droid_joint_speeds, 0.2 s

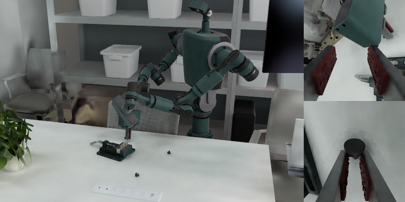R joints 154 -124 17 26 49 -70 -68, 469 57 26, 16 18 -97, -77 -59 -24, 10. L joints -132 -108 84 -73 -41 106 133, 521 130 184, -7 -83 -55, -46 52 -72, 31. Camera 947 1738 870, -32 -88 -34, -94 34 0

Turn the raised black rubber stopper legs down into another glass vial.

[0.10, 0.35, 0.20, 1.05, -0.11, -0.68, 0.42, 1.00, 0.00, 0.00, 0.00, 0.00, 0.00, 0.00, 0.00, 0.64]
